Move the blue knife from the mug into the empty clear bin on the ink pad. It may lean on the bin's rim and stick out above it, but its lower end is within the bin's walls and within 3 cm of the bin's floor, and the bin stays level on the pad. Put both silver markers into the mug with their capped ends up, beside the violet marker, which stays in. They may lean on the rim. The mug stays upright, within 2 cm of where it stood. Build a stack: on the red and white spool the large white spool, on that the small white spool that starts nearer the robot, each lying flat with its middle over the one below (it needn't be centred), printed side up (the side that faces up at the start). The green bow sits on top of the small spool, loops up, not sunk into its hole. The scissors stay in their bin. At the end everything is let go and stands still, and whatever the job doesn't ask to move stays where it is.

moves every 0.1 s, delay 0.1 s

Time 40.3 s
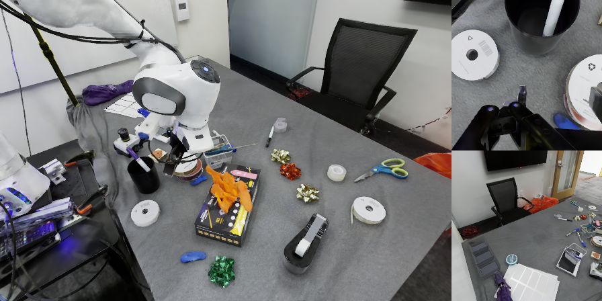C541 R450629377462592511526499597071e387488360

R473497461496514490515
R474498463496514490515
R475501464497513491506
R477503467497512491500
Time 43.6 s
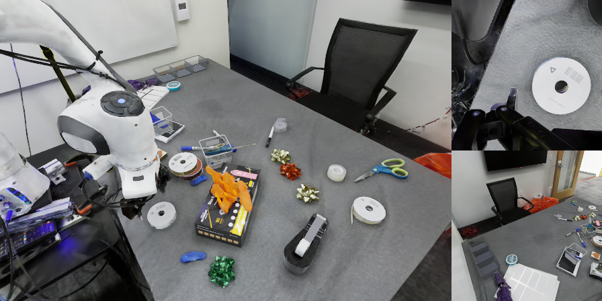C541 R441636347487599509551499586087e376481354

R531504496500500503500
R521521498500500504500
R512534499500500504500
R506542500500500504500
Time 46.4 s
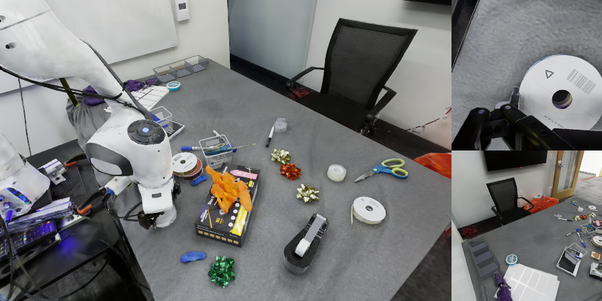C541 R444654351485599509551500586082e391492352

R500501498500500501460
R500501499500500501460
hold
hold
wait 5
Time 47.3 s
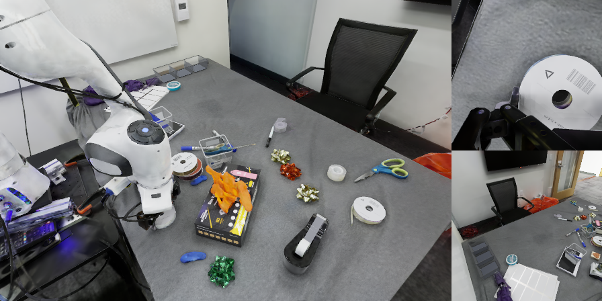C541 R443654350485598509551500586082e391492352

hold
R502501500
R502501500
hold
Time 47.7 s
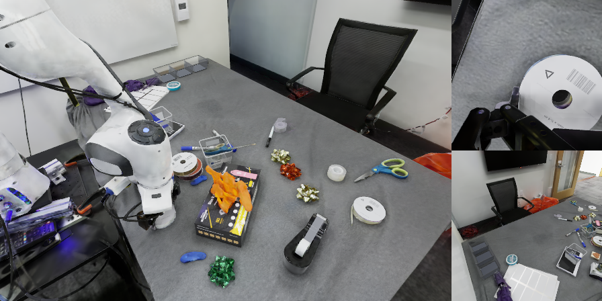C541 R443654350485598509551500586082e391492352

hold
hold
R500502500
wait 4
R500490500
R500480500
R500461501
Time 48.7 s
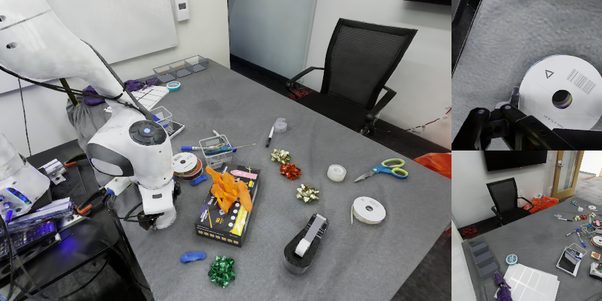C541 R444654350484598509551500586082e391492352

R499444502
R500428510
R499420518
R500424536501494498490
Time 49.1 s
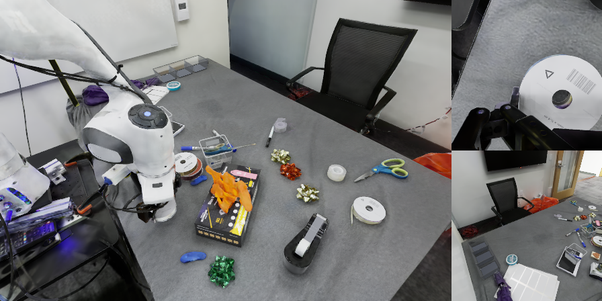C541 R446641350484598509551501586082e384486354

R500432550501489498490
R499451556501486499490
R499467555501486499490
R500479550501486500490
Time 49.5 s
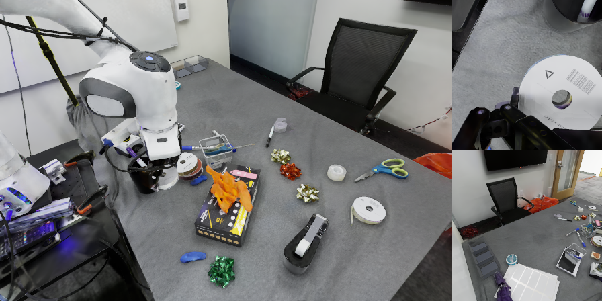C541 R449623363484598507541501591082e373479360

R500488533501490500490
R503494532501490500490
R506498534500489500490
R508501541500487500490
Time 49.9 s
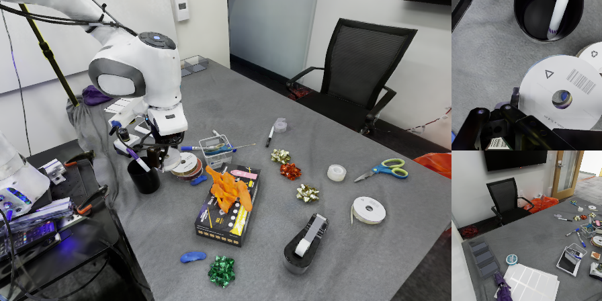C541 R450620376483598505531500595082e371478364

R507502534501490500490
R508512532501493501490
R508519528501496501490
R508523526
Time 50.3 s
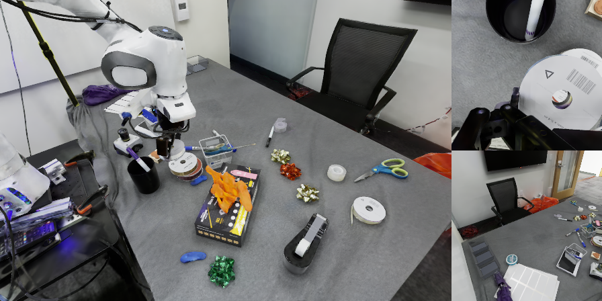C541 R451621386483598503521500598082e374479366

R509523526
R509518520
R509516515
R508515512
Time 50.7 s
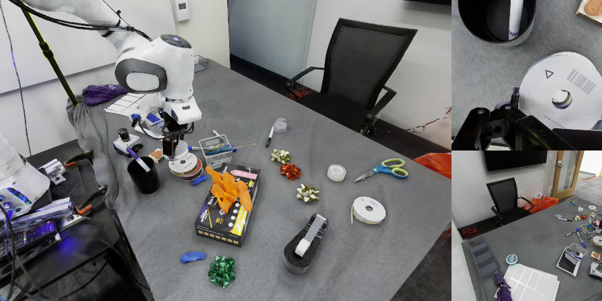C541 R452626392480598503520501598082e380482367

R508514510501499497490
R507513509501499497490
R506511509501499497490
R506511509
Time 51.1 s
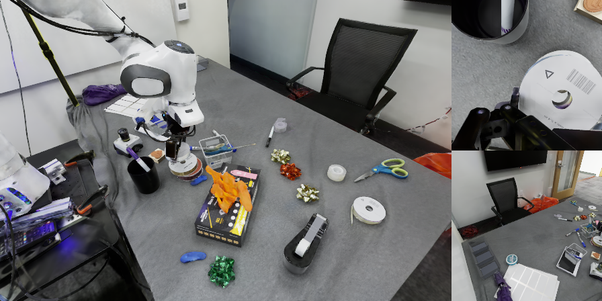C541 R453630394481598502519501598082e383484368

R506510509
R506510508
R506507507
R505505505
